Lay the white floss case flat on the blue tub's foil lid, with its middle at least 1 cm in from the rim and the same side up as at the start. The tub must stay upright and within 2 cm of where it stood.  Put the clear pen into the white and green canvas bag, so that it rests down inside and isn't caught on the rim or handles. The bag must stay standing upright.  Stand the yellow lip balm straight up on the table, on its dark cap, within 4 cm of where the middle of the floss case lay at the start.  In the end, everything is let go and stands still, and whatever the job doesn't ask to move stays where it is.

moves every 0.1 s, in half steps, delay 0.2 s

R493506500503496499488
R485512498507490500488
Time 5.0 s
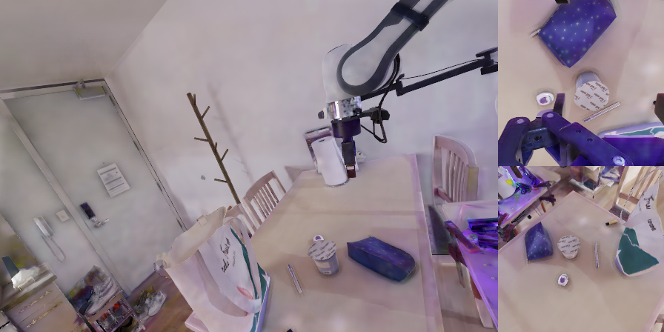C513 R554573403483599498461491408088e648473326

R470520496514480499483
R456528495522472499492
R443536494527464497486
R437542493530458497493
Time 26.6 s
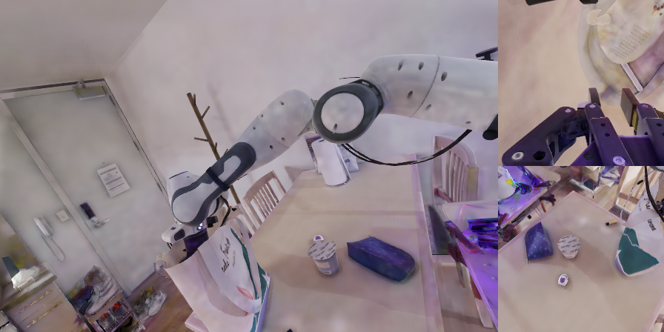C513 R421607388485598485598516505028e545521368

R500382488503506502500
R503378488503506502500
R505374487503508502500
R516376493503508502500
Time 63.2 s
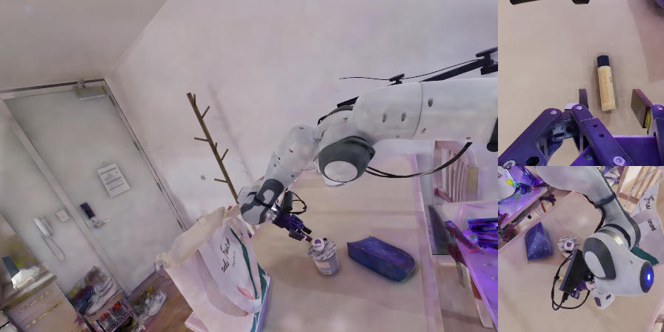C513 R511644450559580488479500402048e548539382

R506508497
R508518495499496502500
R513530494
R513542494499494502500
R512542495499494502500
R511540497499494502500
R504530500500494504500
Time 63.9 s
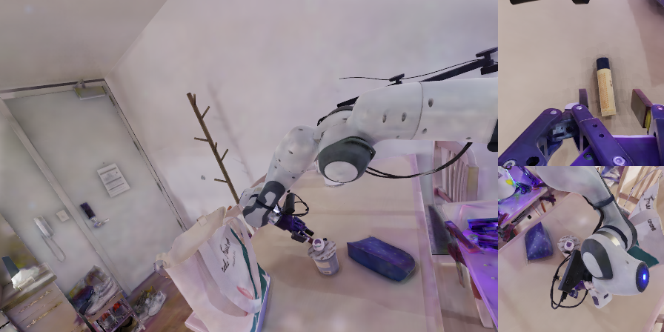C513 R513647449560579488480500402048e548540381

R502522501500496504500
R499514502500496504500
R496508502
R496508502500496504500
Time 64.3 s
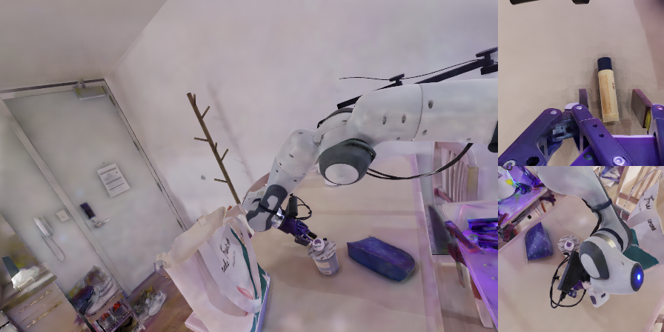C513 R515651448560579488480500402048e547540381

R496508502500496504500
R496508502500496504460
R497506501498496503460
R498502499498498503460
R499500497499498502465
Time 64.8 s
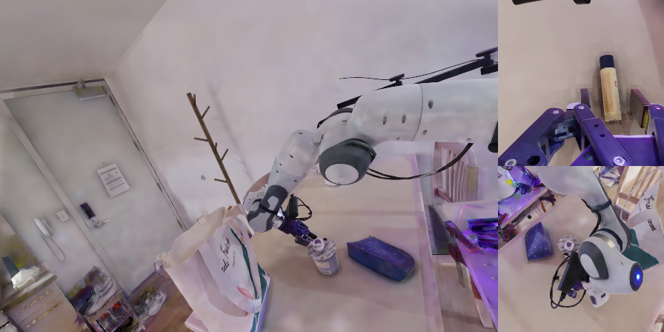C513 R515652449560579489481501402040e547540381

R499498497499500502475
R499498497499500502484
R499498497497500501484
R499498497497500501484
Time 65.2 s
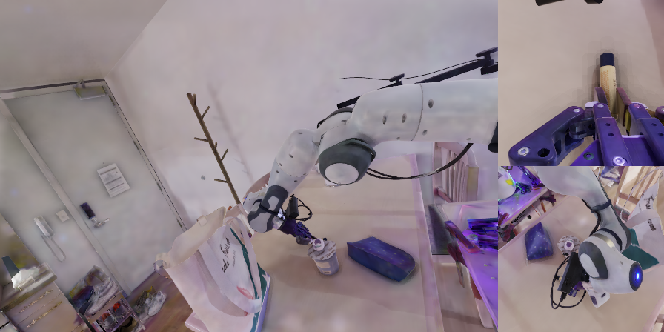C513 R514652449559580490482501402016e547540381

hold
hold
hold
hold
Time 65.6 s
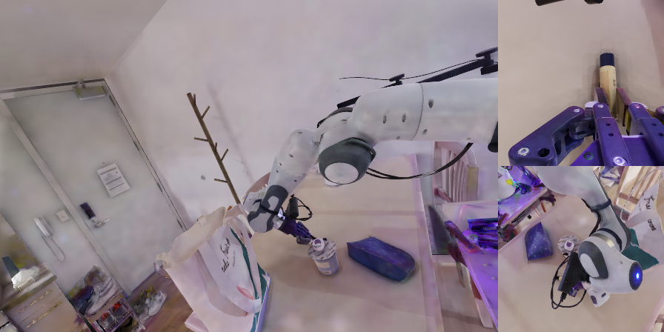C513 R514652449559580490483500401016e547540381

R502492501
R502486501498502503490
R501478498496500511490
R501470498492498518490
R500466496487496530490
R500462493482496538490
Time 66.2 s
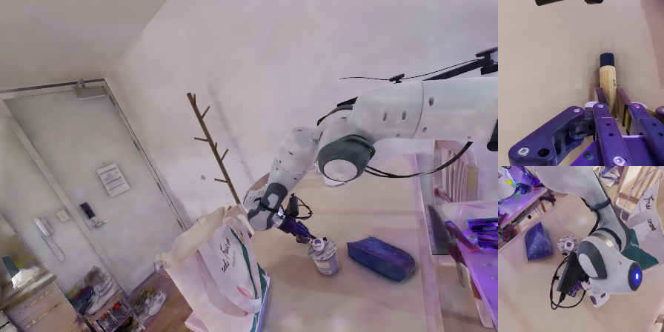C513 R514651449557581489483499401016e548537381

R502464489480494546490
R505464487478494550490
R507466483478494552490
R508466482480492553490
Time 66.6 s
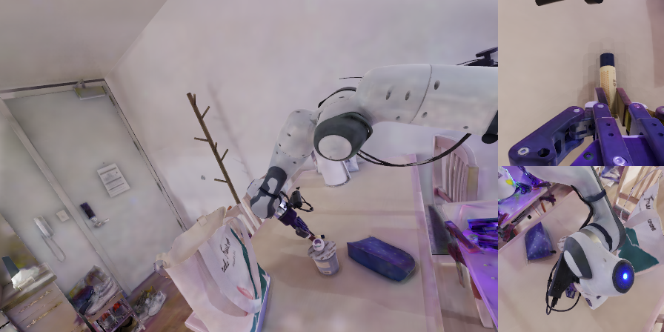C513 R513646450541590484490487401016e553524383

R510468483482492554490
R510468483484492555490
R511468486486492555490
R513468489488492556490
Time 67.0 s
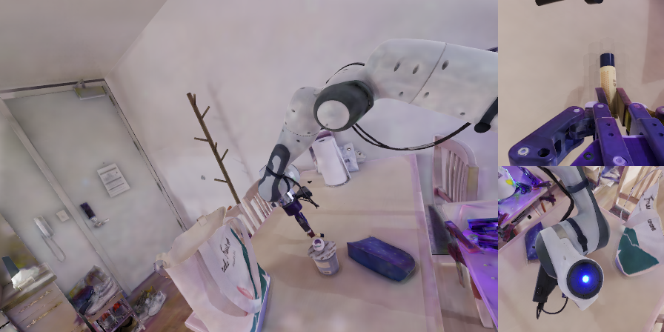C513 R513643449520595478499477403016e560512385

R514468492491492555490
R516468493492492556490
R516470496495492555490
R518470497495492555490
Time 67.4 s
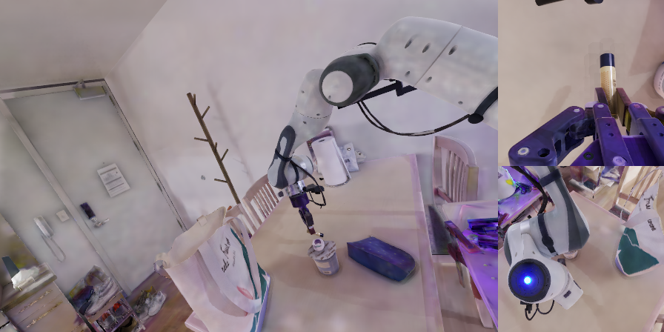C513 R514639448495596471512472405016e570503388

R519476500498492555490
R520478502500494556490
R518488506501494557490
R515496509504496556490
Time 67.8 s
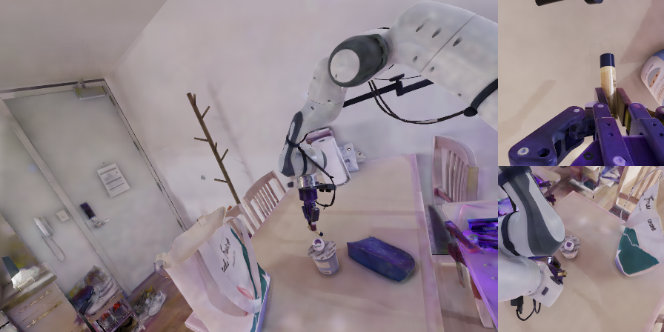C513 R516635446471590467526474407016e580497392

R512508512505496554490
R506518513507498555490
R501528514506500552490
R497538517505500550490
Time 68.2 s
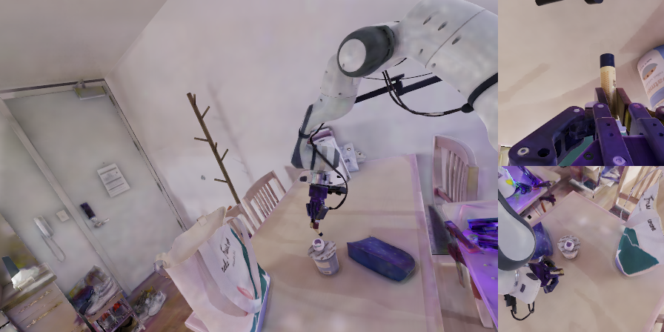C513 R517633446449579466536484408016e589496396

R495544516503500541490
R494544518502502536490
R491536520501502526490
R488530523500504519490
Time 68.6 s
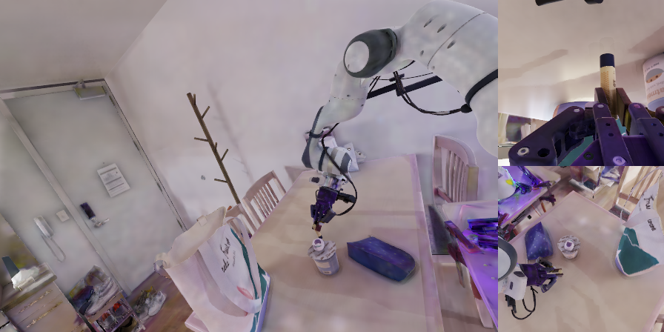C513 R518636445434567467541495409016e596500402

R488528528499504513490
R488526528498506511490
R491526527498506511490
R493528528497506510490
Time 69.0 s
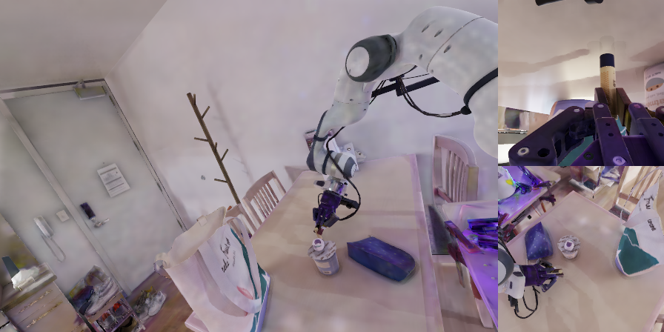C513 R518640444430563467542499409016e597503405

R494526526498506508490
R495524527498506508490
R495520527498506508490
R495518527498506508490
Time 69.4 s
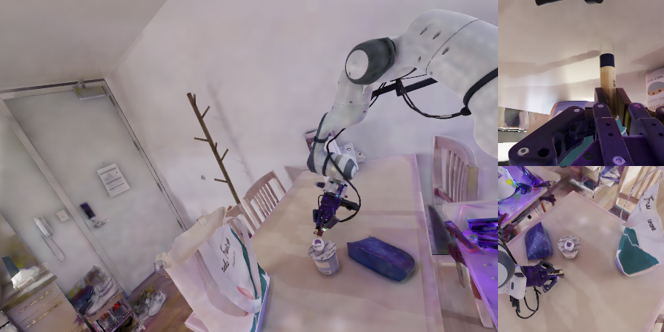C513 R518641444430563467542499409016e597504405

R495516527498506508490
R495516527498506508490
R497514524499506506490
R500512516
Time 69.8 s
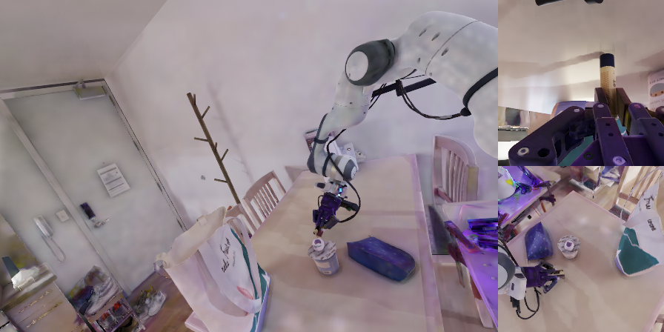C513 R517642446428561467541500409016e597506406

R500508507
R501506503
R503506499
R504506498
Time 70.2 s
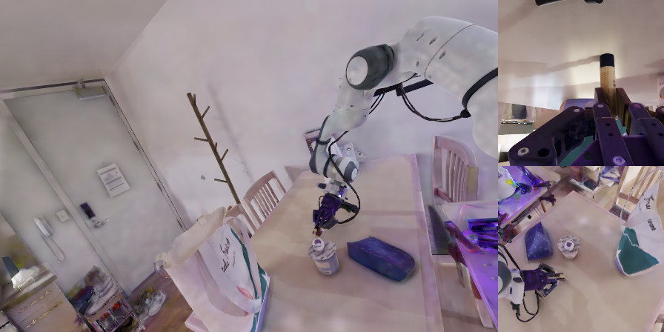C513 R517643448426559468540500408016e598508408

R504506498
R504506498
R504506498499500497529
R504506498499500497529
R504506498499500497528
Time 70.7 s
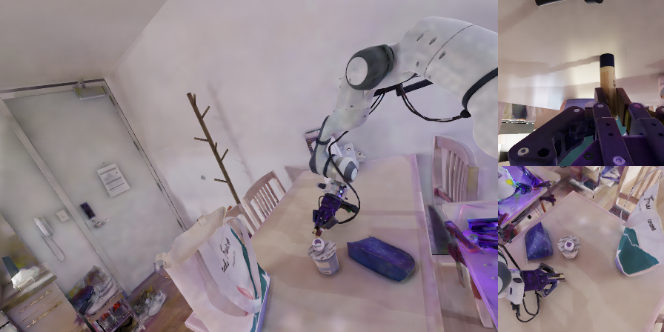C513 R517643448426559468540500408016e598508408

R499500497501500498519
R496496500501500498510
R495494501
R496494502
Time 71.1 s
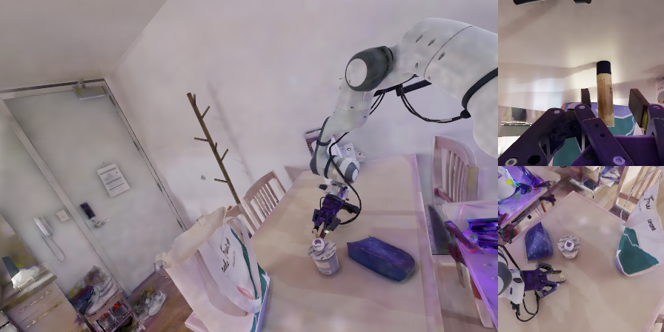C513 R518644448426559468540500408044e598509408

R499494502
R502494501
R503494499
R503494499
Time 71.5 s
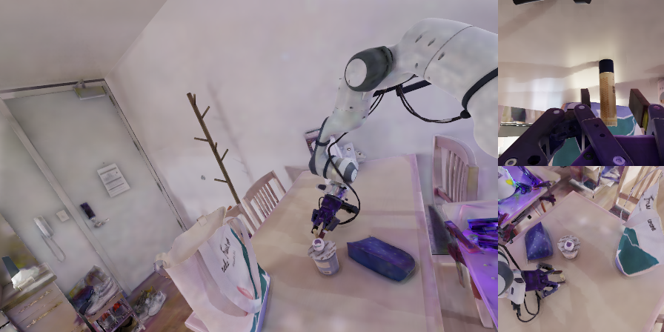C513 R517644448426560468540500408044e597509408

R501494498
R507486500
R512478503
R526460506
R539448509
R551430507
R562418504
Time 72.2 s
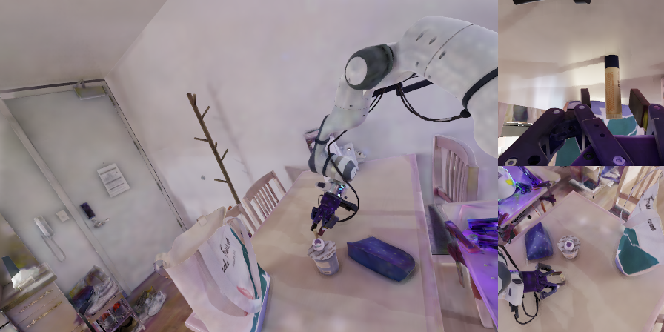C513 R517642450426561470539502408044e598507407

R564420498495496501500
R560426493493496500500
R548444486494496499500
R536460482494494499500
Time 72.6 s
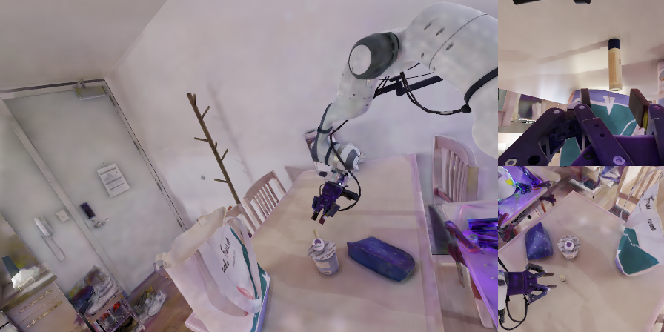C513 R524632455426560471538503407044e601501404

R525476478494494499500
R519488476494494499500
R516494477494496499500
R515496479494496499500
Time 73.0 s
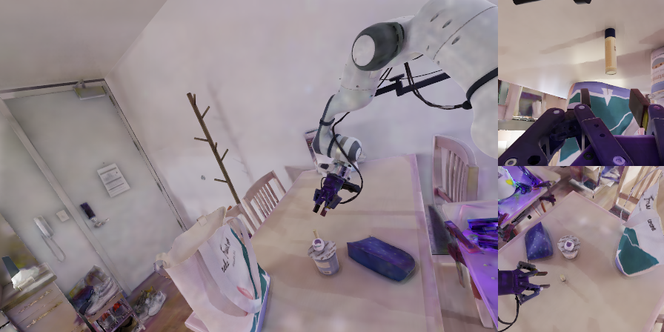C513 R527626456426560471538503408044e603497401

R515496479494496499500
R514496480494496499500
R512494484496496500500
R508494491
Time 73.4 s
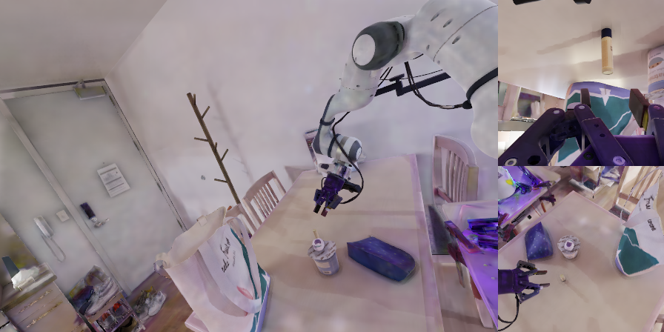C513 R528626455426561470539502408044e603496401

R505496496
hold
hold
hold
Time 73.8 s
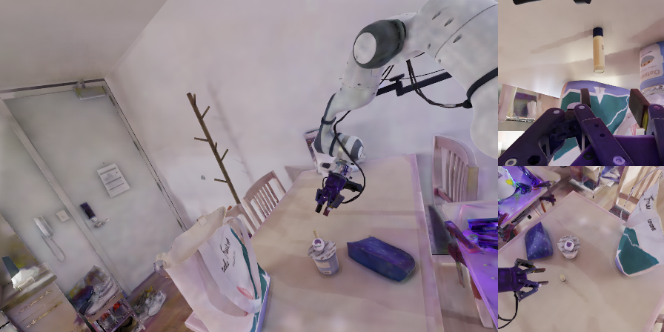C513 R530625453427560468540500408044e604496401

hold
hold
hold
hold
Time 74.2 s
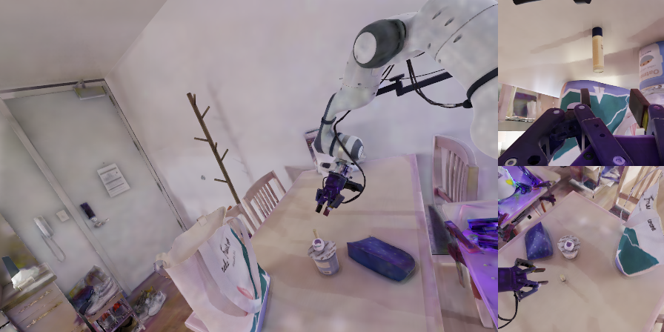C513 R530625453427560468540500408044e604495401

hold
hold
hold
hold
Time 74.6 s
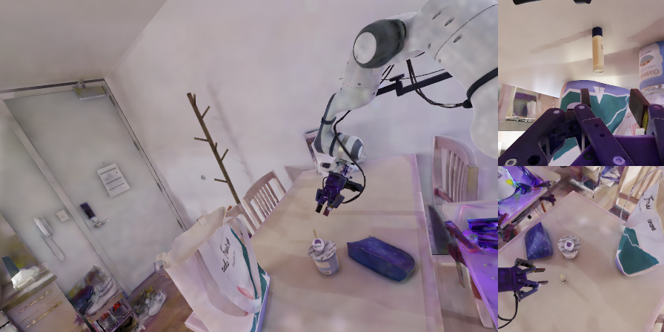C513 R530625453427560468540500408044e604495401

hold
hold
hold
hold
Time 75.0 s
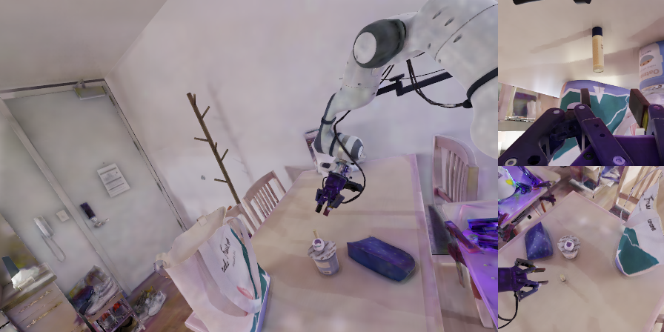C513 R529625453427560468540500408044e604495401

done
